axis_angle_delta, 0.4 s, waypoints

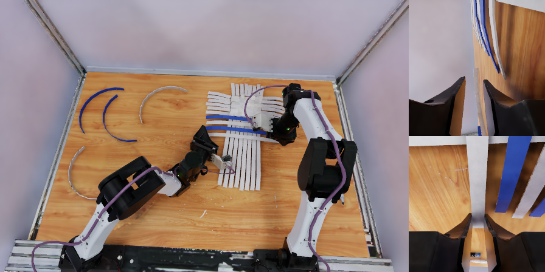R 409 -338 26, -8 13 -99, 99 -10 -9, 14. L 437 -37 42, 90 -41 -17, -17 4 -99, 24. Camera 49 -48 855, 41 1 -91, 2 -100 0

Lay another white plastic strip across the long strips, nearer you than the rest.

right position: 0.5 0.3 0.2; rotation: 0.66 -0.74 -0.14 1.2; gripper: 0.0
left position: -3.4 4.0 2.2; rotation: -0.13 0.99 0.07 13.6; gripper: 2.4
